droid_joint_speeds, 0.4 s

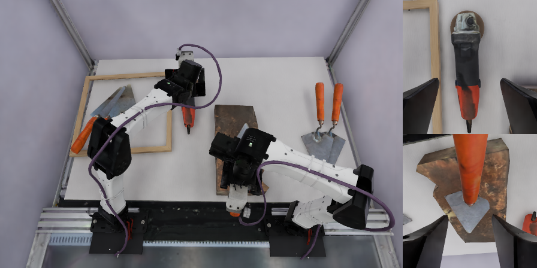R joints 62 80 78 -88 -1 -107, 133 -112 185, -4 2 -100, 17 99 1, 61. L joints -33 113 97 -27 -28 -23, 477 76 168, 80 4 -61, 4 -100 0, 87. Camera -142 -19 964, 46 4 -88, 2 -100 -3

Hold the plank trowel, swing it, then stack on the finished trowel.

[-0.02, 0.00, 0.00, 0.01, -0.02, 0.04, 0.31, 0.05, 0.05, 0.05, 0.04, 0.02, 0.02, 0.00]
